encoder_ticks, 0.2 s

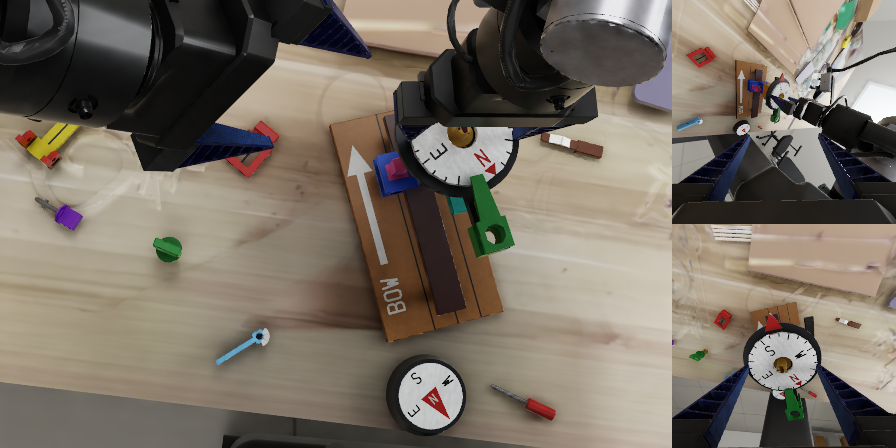R joints -92 -24 74 -80 -87 82 -22, 342 44 167, 0 6 -100, 15 -99 -6, 97. L joints -6 67 16 -120 112 80 29, 306 194 315, 19 -72 -67, 47 -53 70, 103. Camera 126 220 847, 17 -10 -98, 9 -99 12
1006,1780,2891,1136,1059,2985,1800,97,1977,2813,2235,685,3322,2956,2374,103

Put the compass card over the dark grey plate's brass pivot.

1004,1793,2889,1169,1048,2992,1779,57,1977,2813,2235,685,3322,2956,2374,103
